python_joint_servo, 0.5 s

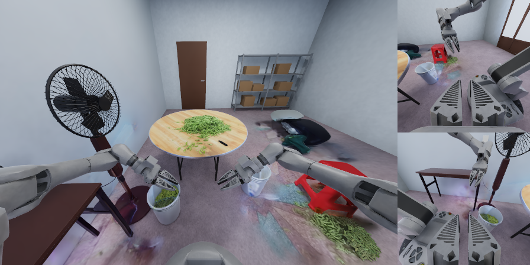R joints -12 -57 -56 -79 33 12 78, 424 -91 86, -20 82 -54, 97 24 0, 27. L joints -6 64 86 -69 -47 -28 -78, 423 164 86, -19 -82 -55, -98 22 0, 28. Base. Camera 49 26 645, 86 1 -51, 0 -100 -1
right.servo_j([-0.210, -0.988, -0.972, -1.384, 0.567, 0.201, 1.361])
right.gripper.move(0.027)
left.servo_j([-0.109, 1.111, 1.493, -1.211, -0.821, -0.484, -1.356])
left.gripper.move(0.028)
base.move(0.000, 0.000, 0.000)

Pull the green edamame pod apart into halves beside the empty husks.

base.move(0.025, -0.003, -0.004)
